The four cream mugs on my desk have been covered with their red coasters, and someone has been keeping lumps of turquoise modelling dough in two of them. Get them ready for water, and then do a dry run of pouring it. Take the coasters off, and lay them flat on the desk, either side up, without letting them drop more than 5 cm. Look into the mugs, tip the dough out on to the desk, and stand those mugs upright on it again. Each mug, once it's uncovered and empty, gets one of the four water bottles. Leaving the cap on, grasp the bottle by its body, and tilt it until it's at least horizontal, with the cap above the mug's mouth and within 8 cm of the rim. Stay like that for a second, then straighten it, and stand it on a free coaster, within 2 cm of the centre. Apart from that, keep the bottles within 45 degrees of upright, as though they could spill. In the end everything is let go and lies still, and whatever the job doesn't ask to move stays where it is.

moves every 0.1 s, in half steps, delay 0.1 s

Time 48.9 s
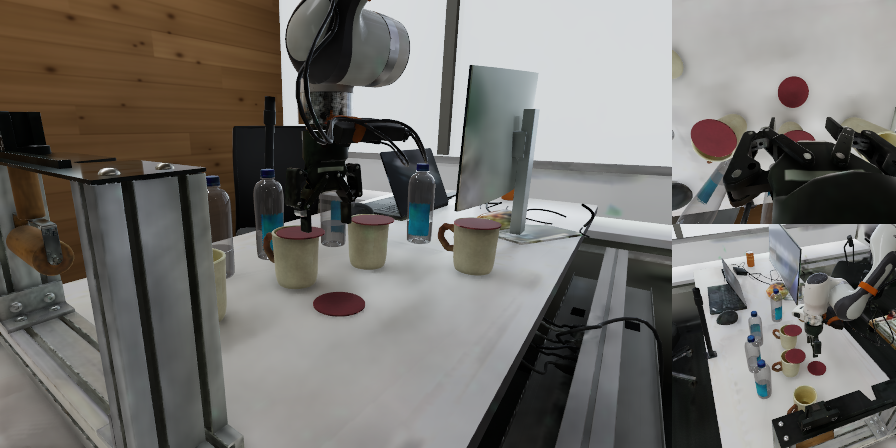C515 R496545413501600497424499435088e567415345

R480508513497512493500
R491510506497508493500
R496504502499506494500
R499498502499506494500
R499496502499506494500
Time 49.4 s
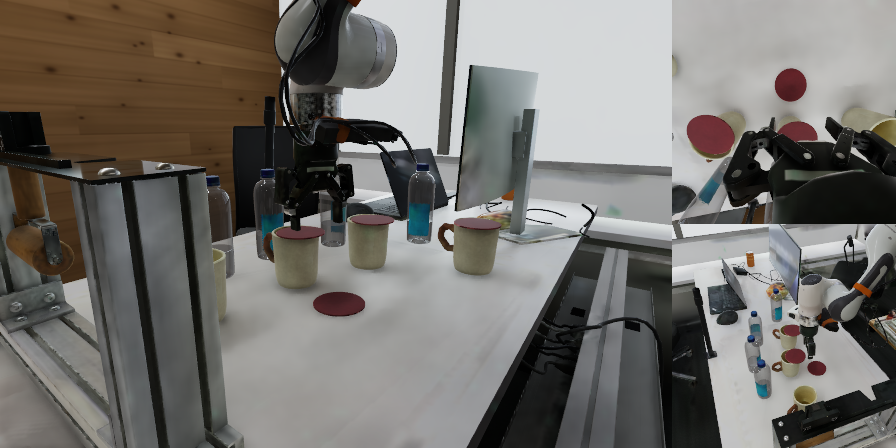C515 R493547415501600496422499437088e565417347

R499496502499504494500
hold
hold
hold
hold
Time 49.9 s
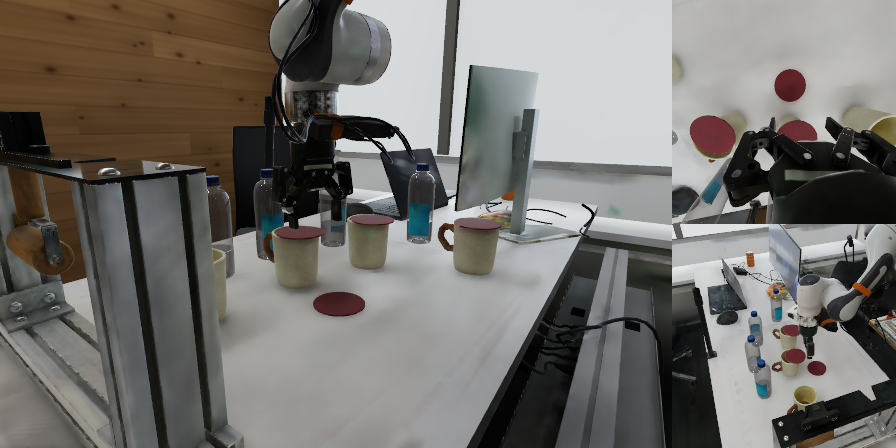C515 R493546415503600496421500439088e564418347

hold
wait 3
R499512502
R498526503
R488544516
R477558528
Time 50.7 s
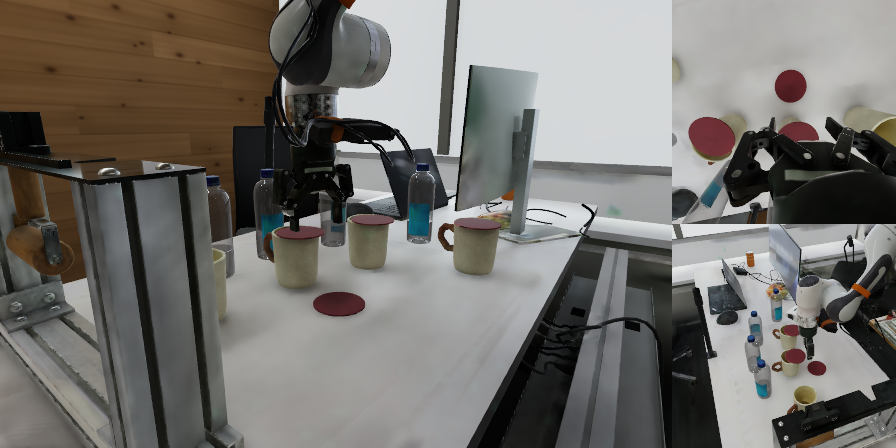C515 R493548415504600495421500439088e563419348

R468552539
R463540548
R470524540
R479512529505500503500
R489504517
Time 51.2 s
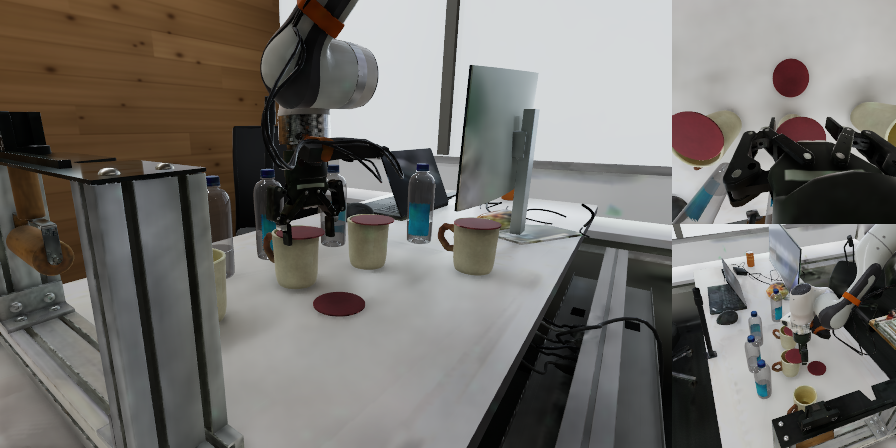C515 R489555420504600494420499440088e560424352

R495502511
R497500508
R497500508
R497502508
R498502506
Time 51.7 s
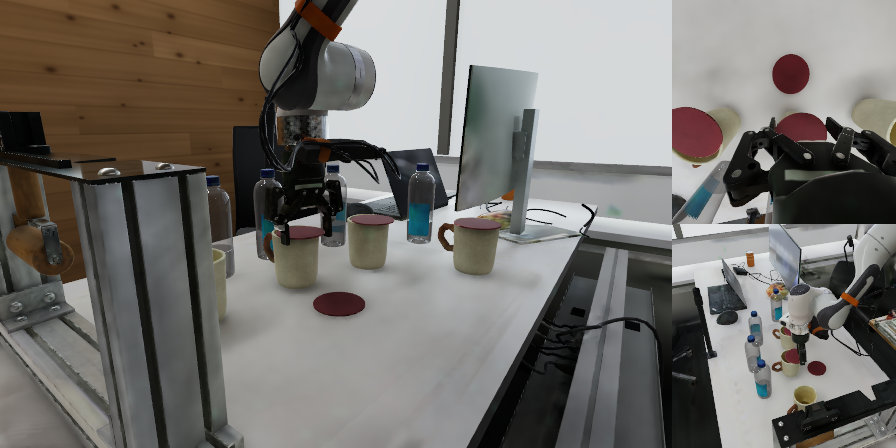C515 R488555420503600495420499440088e559425353

R501502503
hold
hold
hold
R501500498501500498486
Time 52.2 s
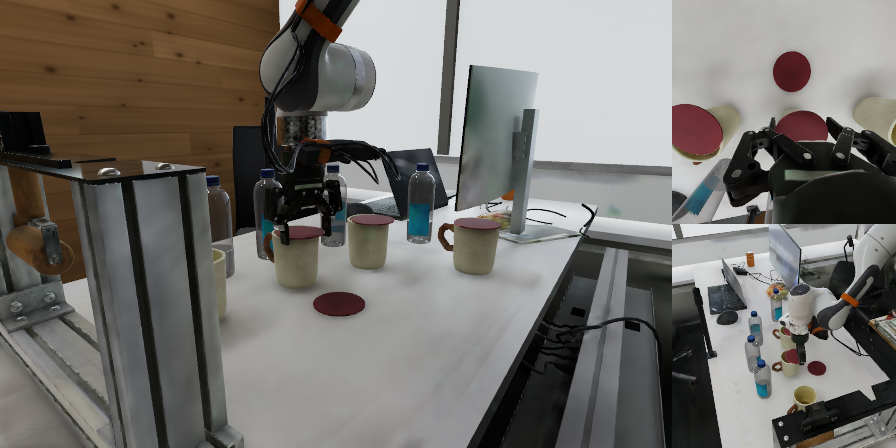C515 R488555421503600496421500439088e559425353

R501500498500500500486
R501500498500500500488
R502500497500500500488
R502500497500500500488
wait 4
R506484494
R510466492
R544442476
R575418460
R618428433
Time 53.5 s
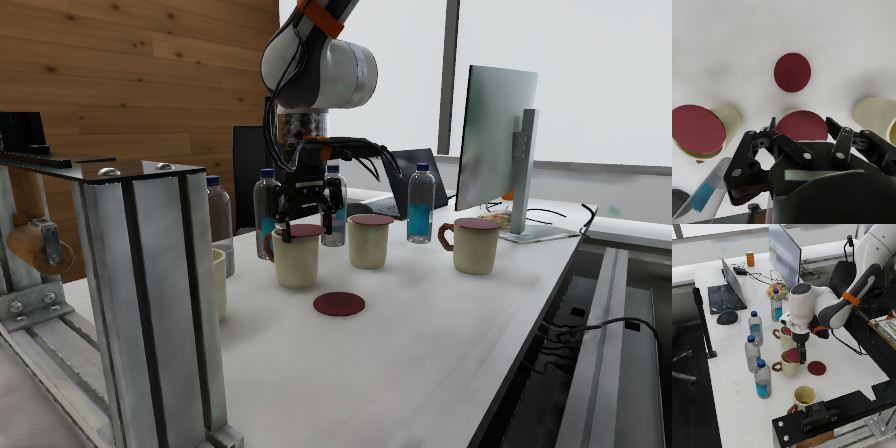C515 R490553421503600497420501439086e561423351

R651444413
R671478397
R680504391
R676526389
R671536390
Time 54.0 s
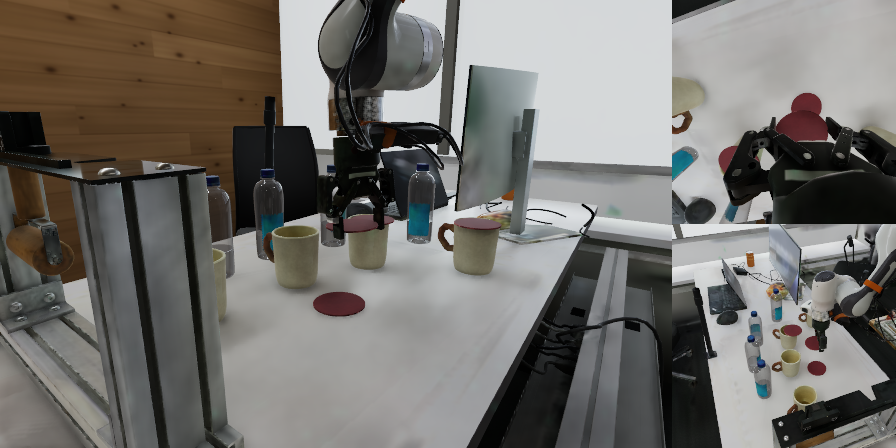C515 R518550406505600497420502440086e574410339

R664542393
R659546397
R649558402
R637568409
R605572431
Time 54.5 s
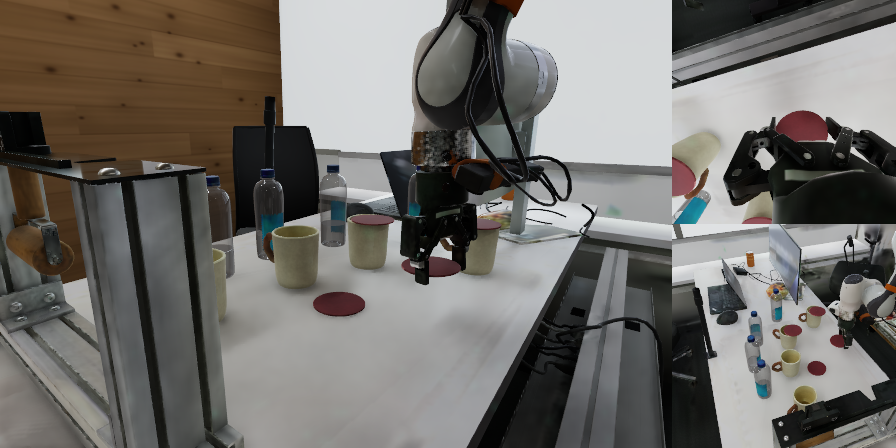C515 R547563387505600496420501440086e582406334

R575572453
R541564481
R517562499
R507552511
R502542515
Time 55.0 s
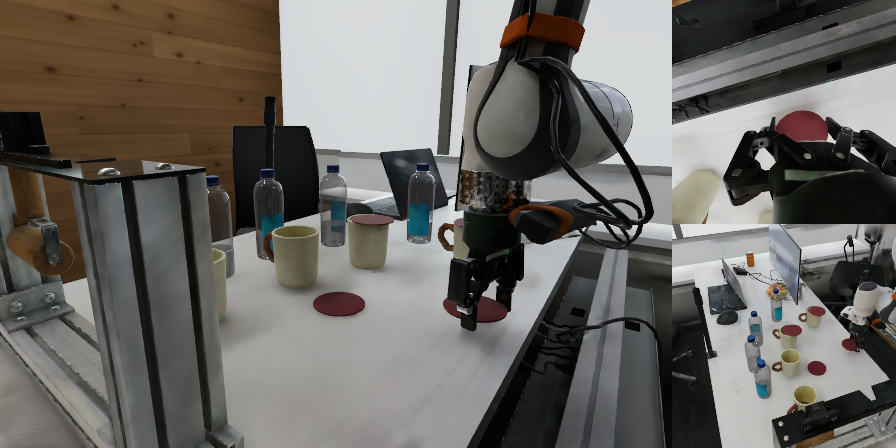C515 R556574379503600497420501440086e580408339

R502528520
R499516523
R499508523
R499504523
R501504522
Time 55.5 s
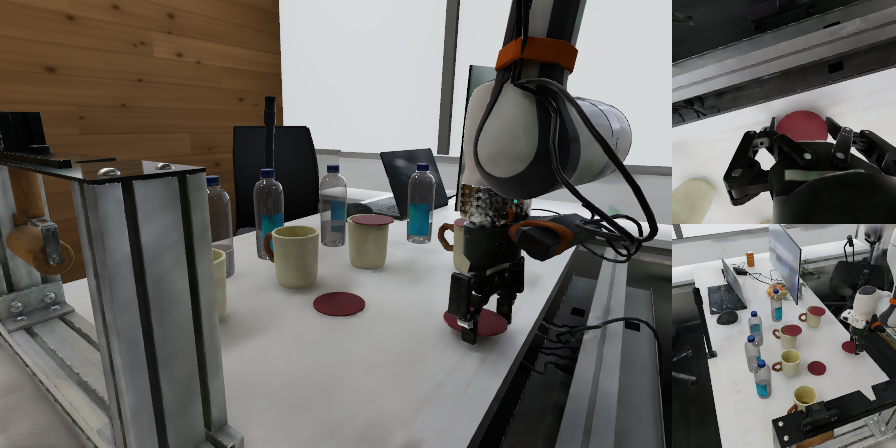C515 R556577379503600496420501440086e578410343

R502504520
R501504517
R501504510
R498504503
R497502498
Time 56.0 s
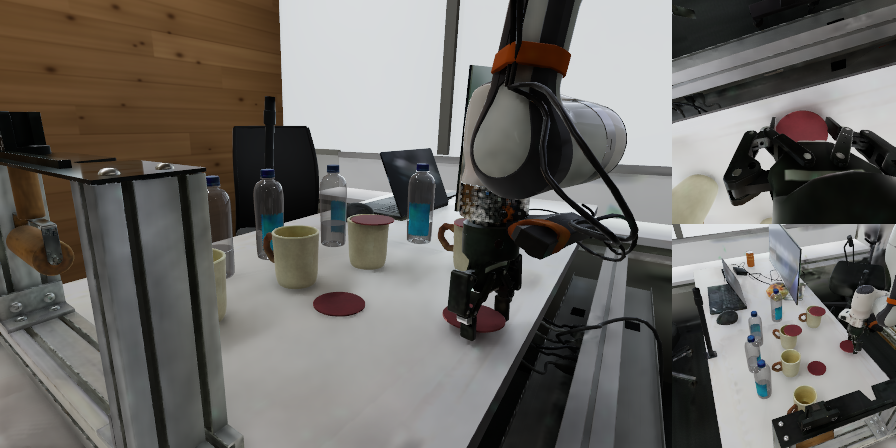C515 R557577382503600497421501439086e578411344

R496500495
R496498495
R498498496
hold
hold
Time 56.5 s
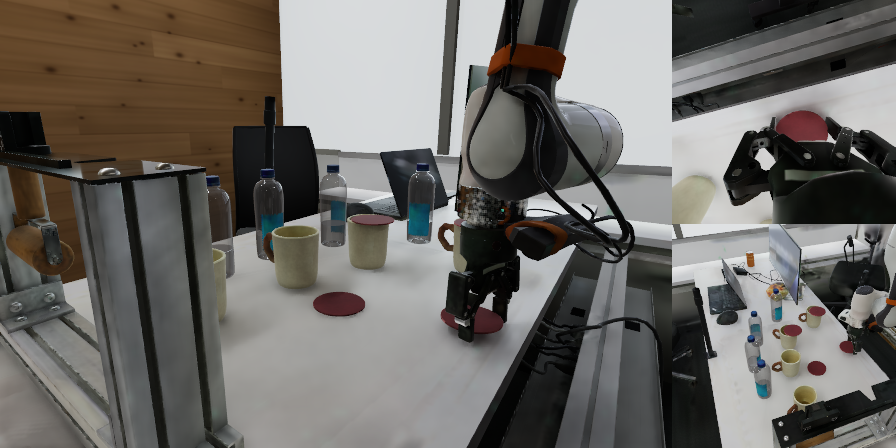C515 R556578381503600496421500439086e577411345

R503496499
R503496499
hold
hold
hold
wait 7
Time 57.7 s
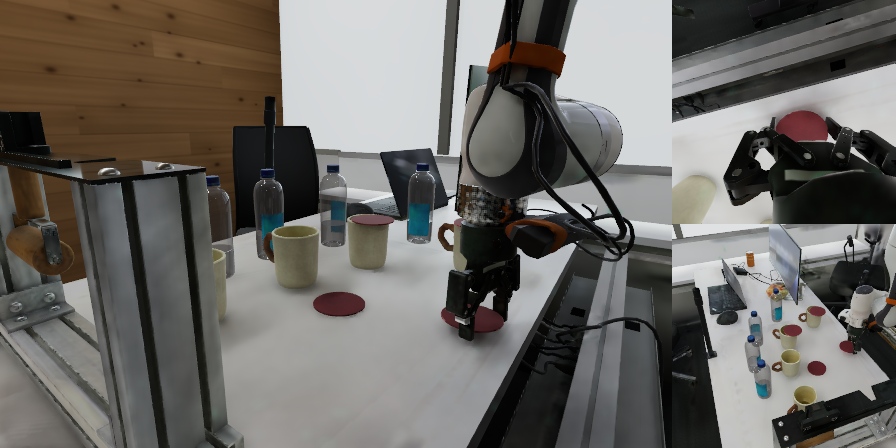C515 R556577382503600496421500439086e578411344

hold
hold
R500500496500500500514
R500500496
R499484502
R497468505
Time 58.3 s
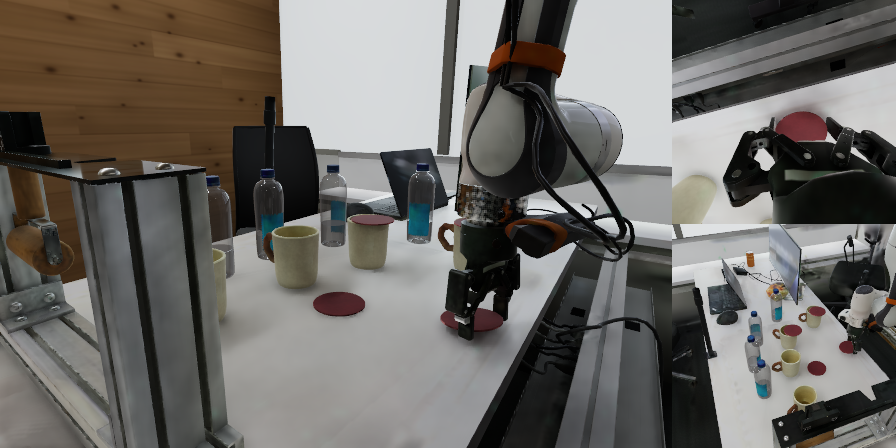C515 R556577382503600496421500439088e579410343

R480434535500504500500
R464406565500506500500
R442390603500510500500
R429386628500512500500
R419400643500516500500
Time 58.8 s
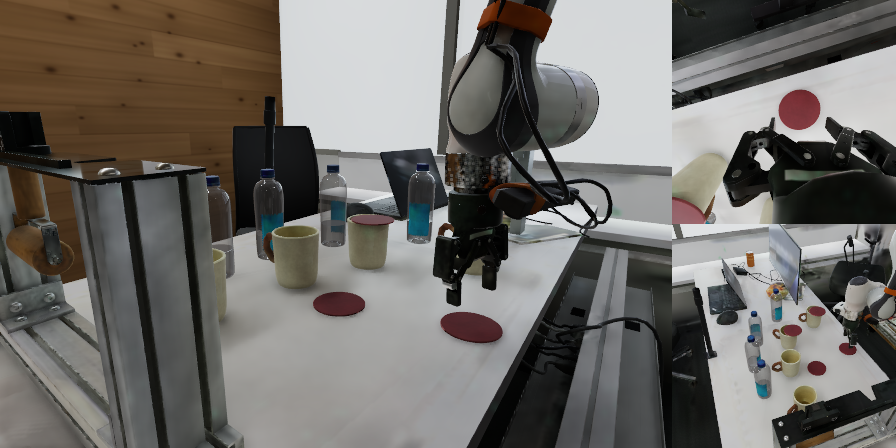C515 R551562393504600496419500441088e582406336

R416416648500518500500
R414440656502520501500
R409460663502524501500
R408484664503526502500
R409500667503526502500
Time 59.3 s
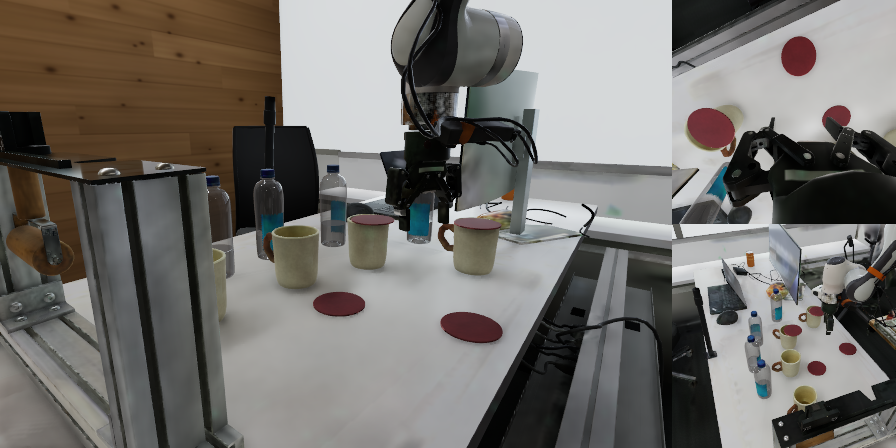C515 R536544418501600499413501451088e582407337

R424514639502522501500
R441522612500518500500
R461528573498512499500
R476528546498508499500
R485524528
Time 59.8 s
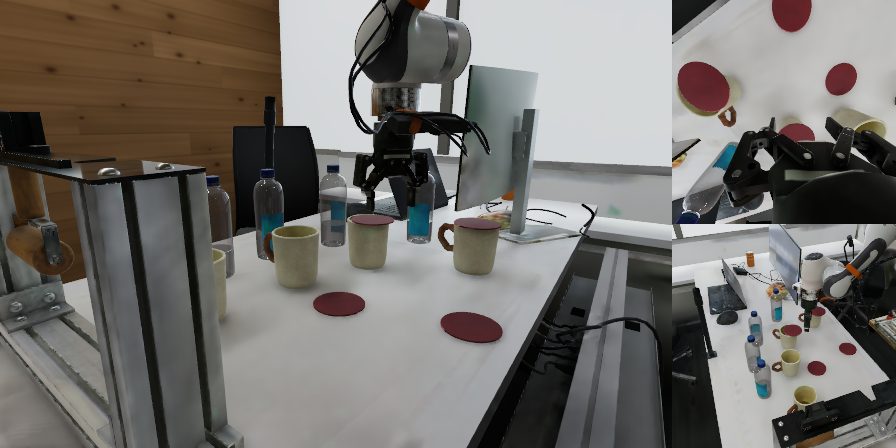C515 R527543435500600501409500459088e576413347

R488520519
R491518514
R491518514
R493518512
R494516510
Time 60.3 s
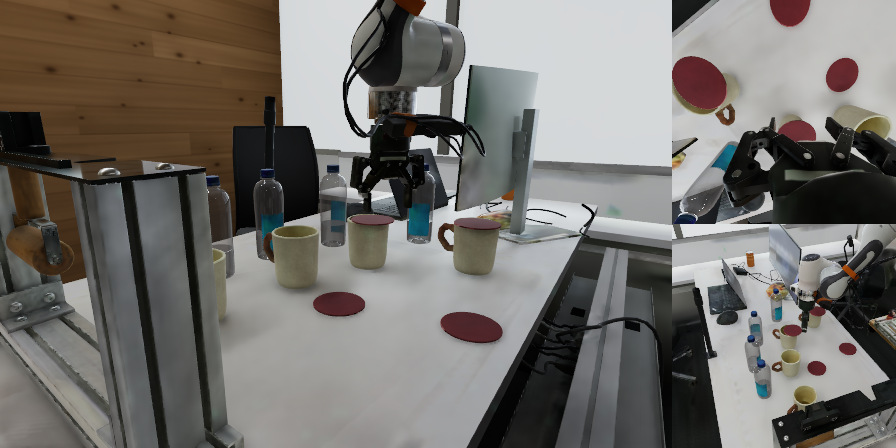C515 R526545437500600500408500460088e575414349

R496510507
R496502502
hold
R498494496
R500494496
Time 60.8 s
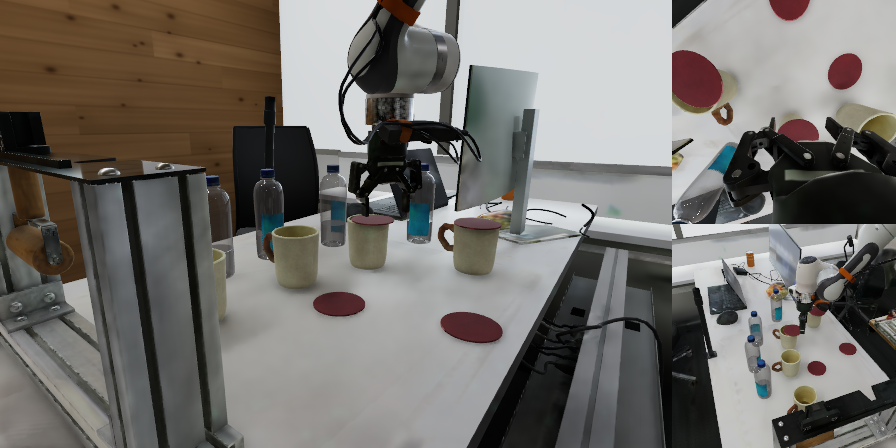C515 R526546438500600500408500461088e574416351

R503496495
R505496496
R505496496
R503496495
R502496494
R502496494
R502496494
R502498494
R503500495
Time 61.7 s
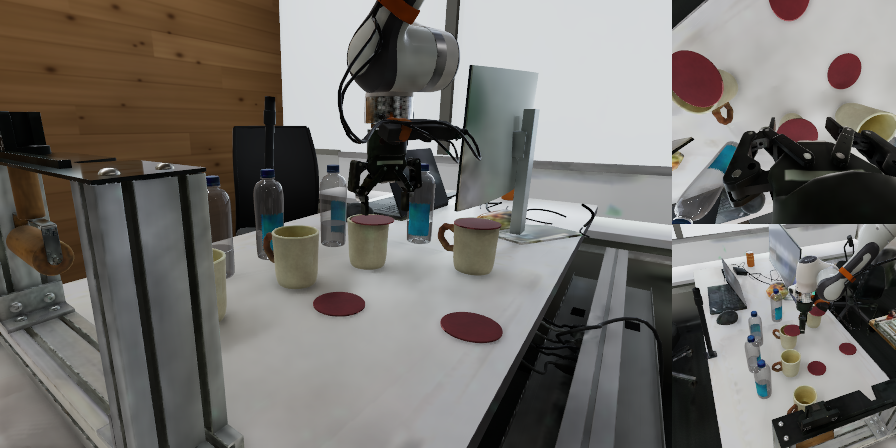C515 R526546438501600500408500461088e574416350

R503502495
hold
hold
hold
hold
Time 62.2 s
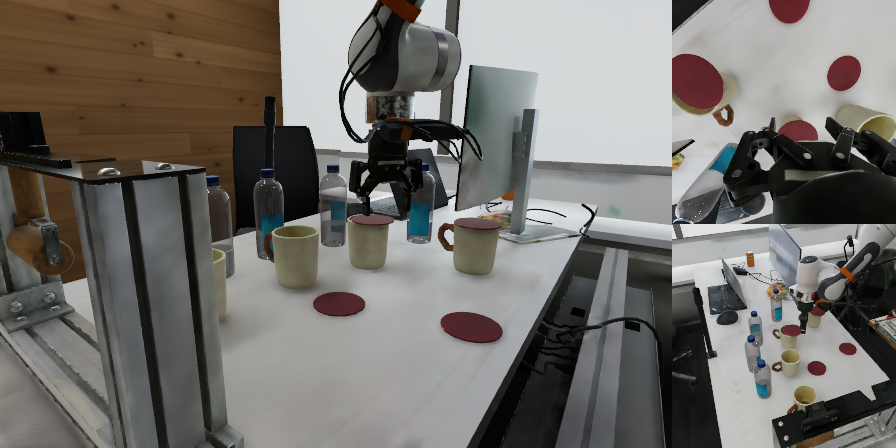C515 R526546437501600499408500461088e574416350

hold
R497514505
R496528507
R489546521
R482562536
R476560549
R472552560
R475536555
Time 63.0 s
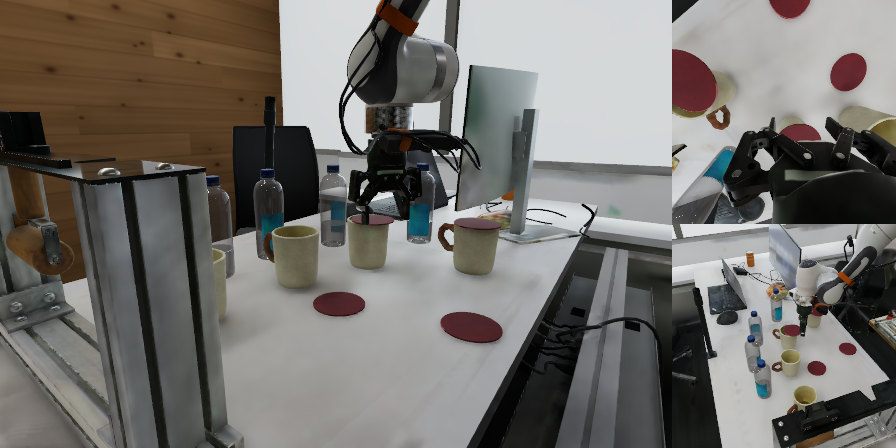C515 R525552439501600499408501461088e572418353

R478524546
R486518534
R490514527
R493512522
R493512522
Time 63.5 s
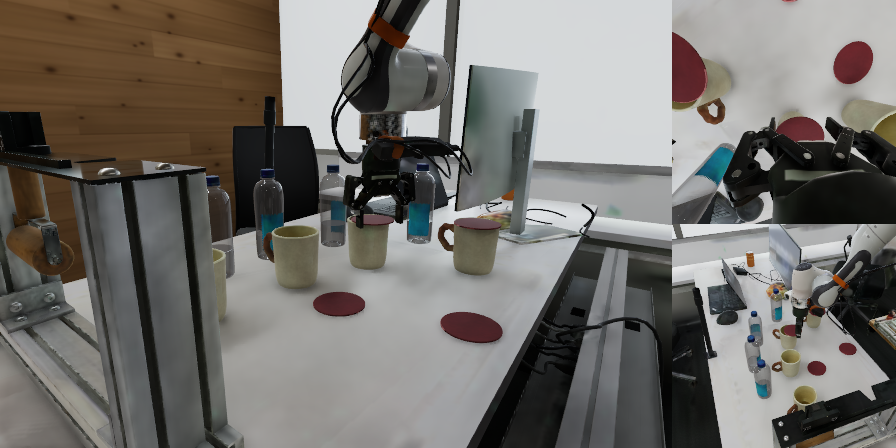C515 R523553442501600500408501461088e571421356

R495512518
R497512512
R500508507
hold
hold
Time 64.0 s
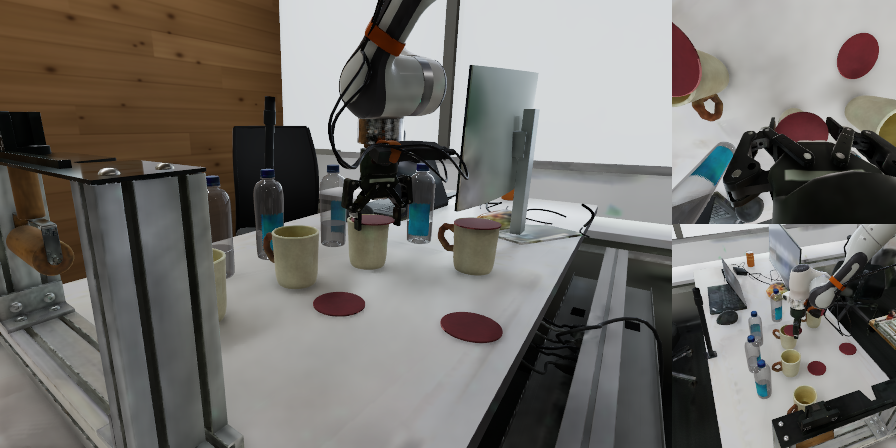C515 R523556445501600500408501461088e570423358

R499494497
R499494494
R500496493
R500496493
R502496494
R502496494
R502496497
